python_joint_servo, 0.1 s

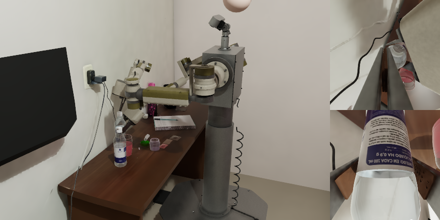R joints -29 86 -75 -147 -40 39, 579 119 109, 48 57 -67, -77 64 -1, 65. L joints 2 88 -73 -68 91 -4, 589 83 226, 32 13 -94, -87 -36 -34, 0. Camera -335 1655 878, 35 -87 -34, -93 -37 0
right.servo_j([-0.507, 1.509, -1.311, -2.560, -0.690, 0.684])
right.gripper.move(0.065)
left.servo_j([0.036, 1.538, -1.279, -1.188, 1.581, -0.075])
left.gripper.move(0.000)

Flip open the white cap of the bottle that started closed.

right.servo_j([-0.506, 1.508, -1.309, -2.546, -0.689, 0.681])
right.gripper.move(0.025)
left.servo_j([0.057, 1.512, -1.318, -1.167, 1.579, -0.092])
